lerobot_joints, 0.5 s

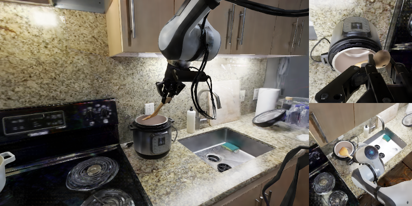R joints -37 -17 47 -137 21 150 -4, 559 100 527, 42 4 -91, -1 100 4, 22. Camera 3 423 675, 88 -42 -24, -43 -90 -2
{"j1.pos": -36.6, "j2.pos": -16.8, "j3.pos": 46.7, "j4.pos": -137.3, "j5.pos": 21.1, "j6.pos": 150.2, "j7.pos": -4.4, "grip.pos": 25}

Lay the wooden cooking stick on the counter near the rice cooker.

{"j1.pos": -16.7, "j2.pos": -18.0, "j3.pos": 18.9, "j4.pos": -146.4, "j5.pos": 45.2, "j6.pos": 151.9, "j7.pos": -57.6, "grip.pos": 0}
